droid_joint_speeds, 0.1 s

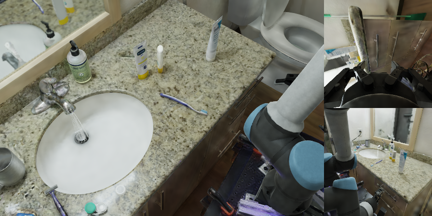R joints -296 -67 132 -102 -47 -53, 165 -354 -40, 87 23 -44, -46 7 -88, 85. Camera 144 503 921, 31 -48 -82, -84 -54 0

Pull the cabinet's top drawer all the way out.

[0.06, 0.09, 0.13, -0.38, 0.15, 0.14, 0.00]
